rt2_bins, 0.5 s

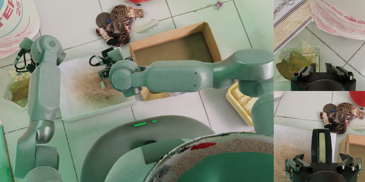R 439 84 168, 40 12 -91, 29 -96 0, 97. L 508 426 107, 13 47 -87, 79 -58 -19, 25. Camera 116 50 1262, 19 -3 -98, -16 -99 0

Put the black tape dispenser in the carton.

0 128 128 128 128 128 130 136 128 128 128 128 128 128 193
